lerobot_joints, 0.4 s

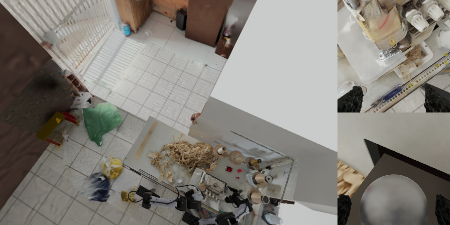R joints -41 125 90 -70 -45 33, 350 -374 54, 34 65 -68, -90 0 -44, 82. L joints -68 93 95 -64 -18 -29, 196 -110 238, 45 -30 -84, -57 -82 -2, 59. Camera 200 122 1762, 32 16 -94, 46 -89 0
{"right_j1.pos": -41.1, "right_j2.pos": 124.8, "right_j3.pos": 90.2, "right_j4.pos": -69.7, "right_j5.pos": -45.3, "right_j6.pos": 32.5, "right_grip.pos": 87, "left_j1.pos": -68.0, "left_j2.pos": 93.4, "left_j3.pos": 95.3, "left_j4.pos": -63.8, "left_j5.pos": -17.6, "left_j6.pos": -28.6, "left_grip.pos": 63}

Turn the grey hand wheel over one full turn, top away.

{"right_j1.pos": -44.5, "right_j2.pos": 120.9, "right_j3.pos": 78.3, "right_j4.pos": -54.1, "right_j5.pos": -58.2, "right_j6.pos": 22.9, "right_grip.pos": 91, "left_j1.pos": -68.0, "left_j2.pos": 93.4, "left_j3.pos": 95.3, "left_j4.pos": -63.8, "left_j5.pos": -17.7, "left_j6.pos": -28.6, "left_grip.pos": 64}
